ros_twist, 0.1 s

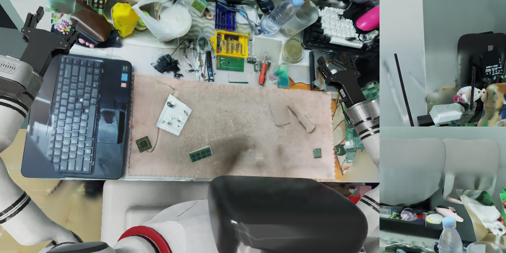R 424 -340 221, 93 23 -28, 25 -97 3, 63. L 428 336 233, 94 -24 -25, -26 -97 -2, 63. Camera 133 201 858, 14 -24 -96, 2 -97 24

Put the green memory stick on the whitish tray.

right_twist: {linear: {x: -0.056, y: 0.109, z: -0.049}, angular: {x: -0.38, y: 0.20, z: 0.39}}
right_gripper: {position: 0.052}
left_twist: {linear: {x: 0.000, y: 0.000, z: 0.000}, angular: {x: 0.00, y: 0.00, z: 0.00}}
left_gripper: {position: 0.063}
